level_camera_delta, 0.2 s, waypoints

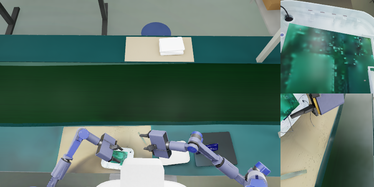R 7 1149 290, -83 51 24, -25 -72 65, 82. L -142 1296 246, 73 58 -35, -9 -43 -90, 82. Camera 1351, -1 89 46, 100 1 0

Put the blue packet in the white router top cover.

R500500500500500500501 L493488501502500499500
